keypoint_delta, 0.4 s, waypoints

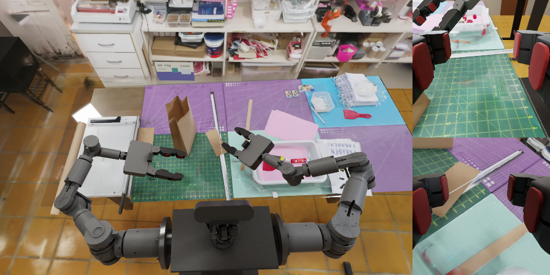R 126 1223 702, -49 54 69, 65 -29 70, 106. L -159 1140 488, 95 30 -6, -8 4 -100, 106. Camera 1325, -2 86 50, 100 2 0

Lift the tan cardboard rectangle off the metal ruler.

R440545480490440561548468514 L500501500500498500500499500
